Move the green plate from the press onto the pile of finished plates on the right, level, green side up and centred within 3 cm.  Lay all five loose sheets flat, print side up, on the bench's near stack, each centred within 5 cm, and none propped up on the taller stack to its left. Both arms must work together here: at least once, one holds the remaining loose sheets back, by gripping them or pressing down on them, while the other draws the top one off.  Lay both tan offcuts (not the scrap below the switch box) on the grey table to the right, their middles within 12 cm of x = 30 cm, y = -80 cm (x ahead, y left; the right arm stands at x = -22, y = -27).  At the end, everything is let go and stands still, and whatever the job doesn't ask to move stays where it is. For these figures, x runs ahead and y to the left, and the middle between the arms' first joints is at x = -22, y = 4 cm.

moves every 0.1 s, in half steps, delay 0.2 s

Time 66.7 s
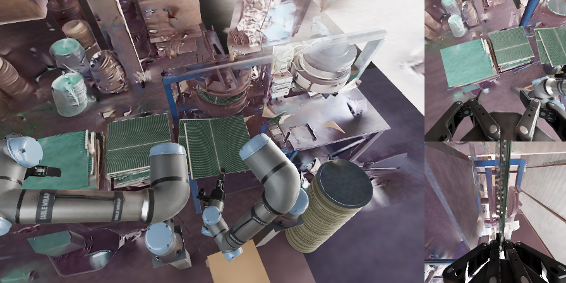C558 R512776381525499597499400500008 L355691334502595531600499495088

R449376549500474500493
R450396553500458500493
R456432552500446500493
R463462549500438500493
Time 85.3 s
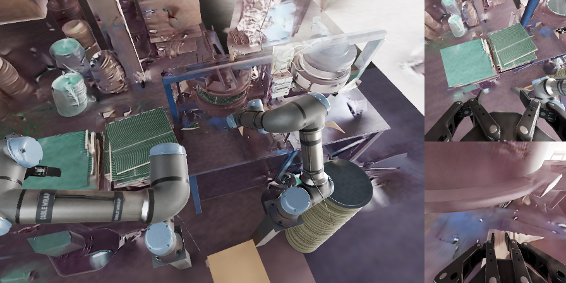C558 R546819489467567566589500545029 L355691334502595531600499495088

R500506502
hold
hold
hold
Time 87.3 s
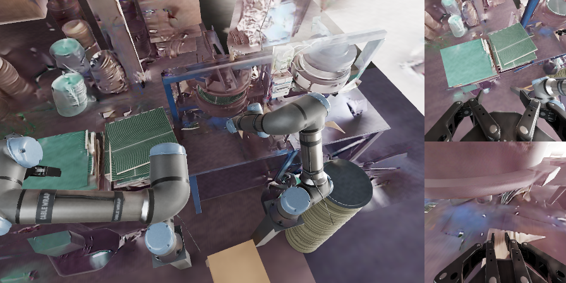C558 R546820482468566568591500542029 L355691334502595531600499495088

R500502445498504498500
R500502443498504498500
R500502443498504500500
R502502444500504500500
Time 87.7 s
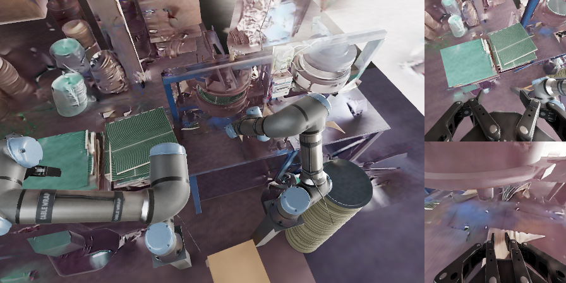C558 R545820476470567568591500541029 L355691334502595531600499495088

R502502446500504500500
R502502446500504500500
R500500500500500500500
hold
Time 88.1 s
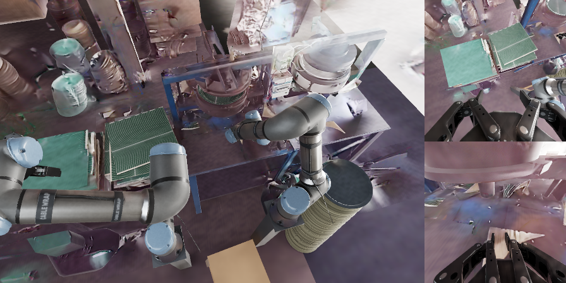C558 R545820473470567568592500540029 L355691334502595531600499495088

R501498508
R501496510
R501496506
R501498504
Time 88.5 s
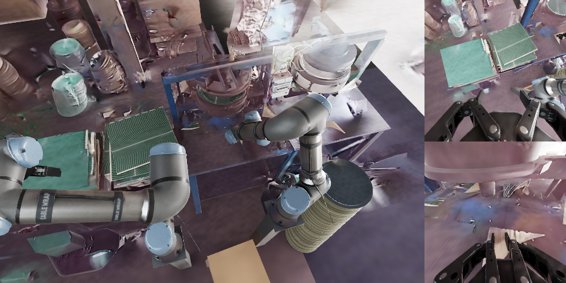C558 R545820472470567568592500540029 L355691334502595531600499495088

R500498502
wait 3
R500500498
R501500496
R499500492
R500500488
R499500480
R500498474500502500500
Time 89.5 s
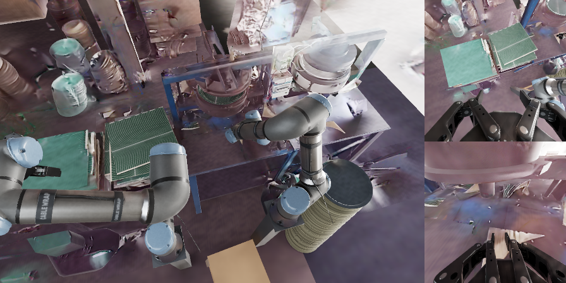C558 R545820472470567568592500540029 L355691334502595531600499495088

R499498465
R500498460500504500500
R499498464
R500498460500504500500
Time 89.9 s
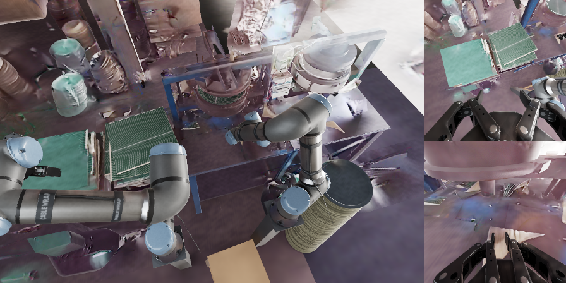C558 R545820469471567569592500539029 L355691334502595531600499495088

R500498458
R499498464500504500500
R500498460
R498498457500504500500
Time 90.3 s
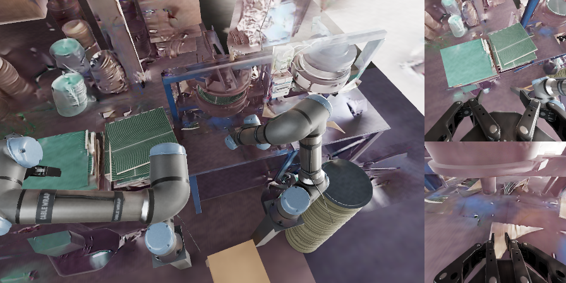C558 R545820464472567569593500538029 L355691334502595531600499495088

R499498464
R497498461500504500500
R500498460
R499498464500504502500
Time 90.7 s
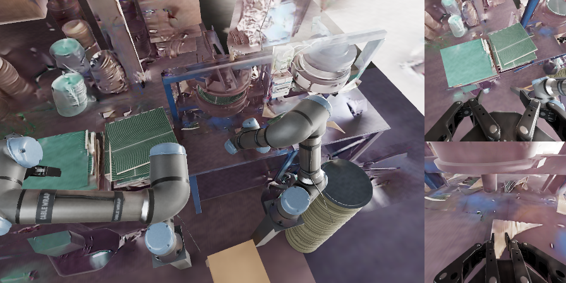C558 R545820460473567569593500536029 L355691334502595531600499495088

R499498462
R500498460500504502500
R499498464
R499498462500504500500
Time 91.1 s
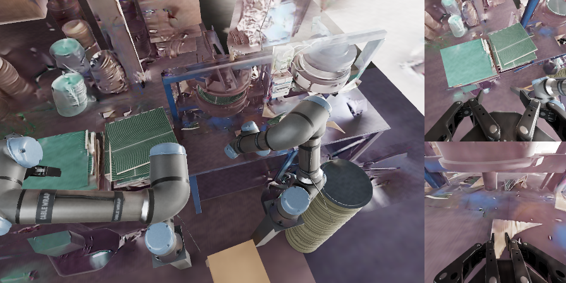C558 R545820455474567570594500535029 L355691334502595531600499495088

R498498459
R499498464
R499498462500504500500
R500498458
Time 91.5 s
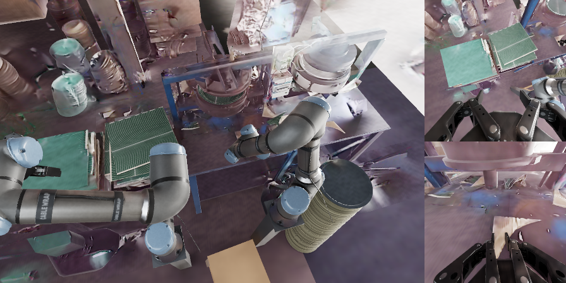C558 R545820451475567570594500534029 L355691334502595531600499495088

R499498464
R499498462500504500500
R500498460
R499498464
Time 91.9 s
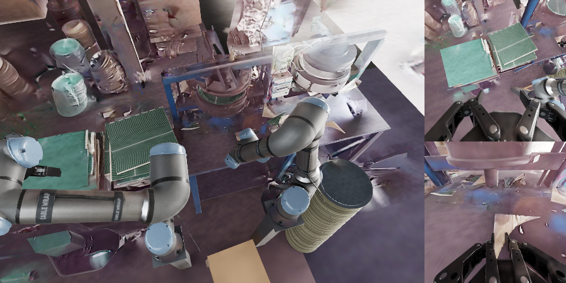C558 R545820446476567570595500532029 L355691334502595531600499495088

R499498462500504500500
R500498460
R499498465
R499498462502504500500
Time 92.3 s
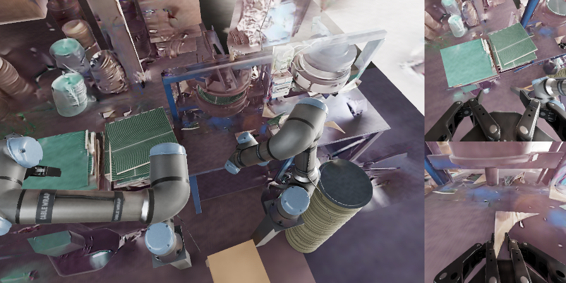C558 R545820442477567570595500531029 L355691334502595531600499495088

R500498460
R499498464502504500500
R499496462
R500496460500504502500
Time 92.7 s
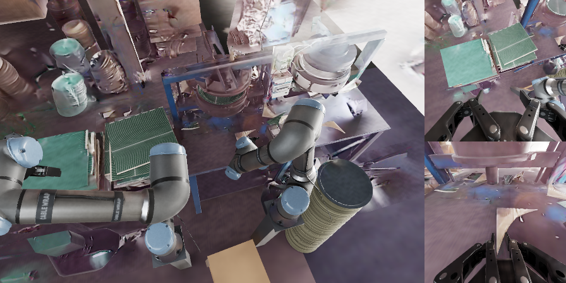C558 R545820436478567571596499530029 L355691334502595531600499495088

R499496465
R499498464500504502500
R500498460
R499498465
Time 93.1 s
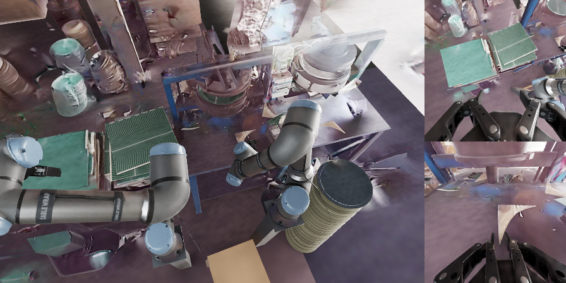C558 R544820432479567571596500528029 L355691334502595531600499495088

R499498462500504500500
R500498460
R499498465
R500498470500504500500
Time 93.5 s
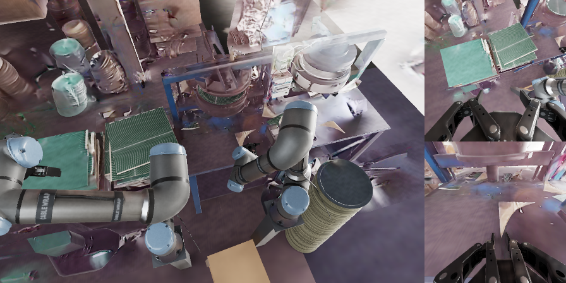C558 R544820428480567571596500527029 L355691334502595531600499495088

R502498472
R501494480
R502488486
R501466492502500498500
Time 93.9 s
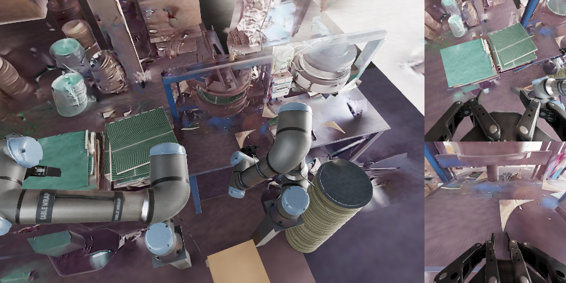C558 R544819424481567572597500526029 L355691334502595531600499495088

R501442496
R494440499516492490500
R488444502527486482500
R483454504538480475500
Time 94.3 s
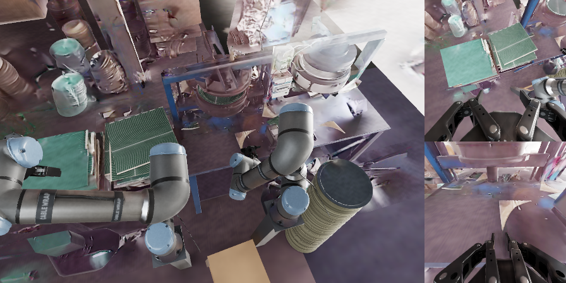C558 R544814423482566573596498526029 L355691334502595531600499495088

R481462505545476468500
R481468505547472466500
R479470505549472465500
R479472505550470463500
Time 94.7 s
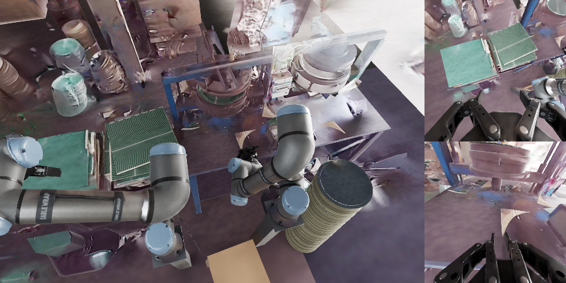C558 R542810424482557580593484532029 L355691334502595531600499495088

R477472505550472463500
R477472503552472463500
R477472503552472463500
R479472503552472463500
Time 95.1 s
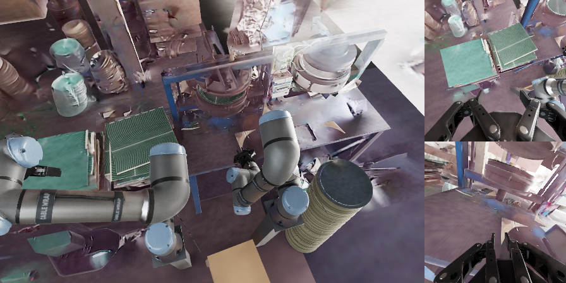C558 R540807425479542588585462538029 L355691334502595531600499495088

R479474503550470463500
R479474503550472463500
R479474503549472465500
R482476501543476470500
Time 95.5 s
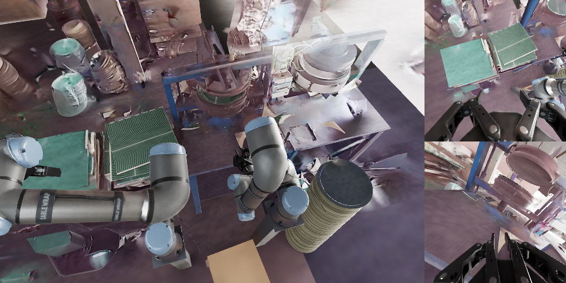C558 R536803425472524593570439537029 L355691334502595531600499495088

R486478502538480475500
R490482501527486484500
R494488501516492488500
R498492502509496495500
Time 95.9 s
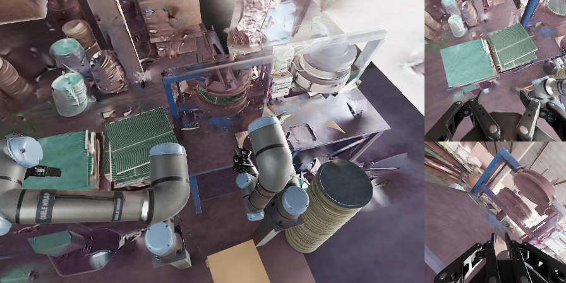C558 R534801425466514593560427533029 L355691334502595531600499495088

R500494500
hold
hold
hold
